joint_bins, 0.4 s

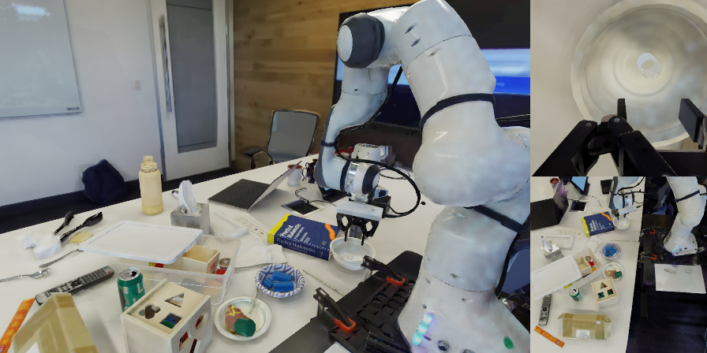R joints -17 39 -15 -132 45 170 -8, 372 -313 85, 1 -3 -100, 91 40 0, 53. Camera -100 555 651, 69 -64 -34, -67 -74 3

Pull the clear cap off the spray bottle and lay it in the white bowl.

150 104 101 117 104 113 149 255
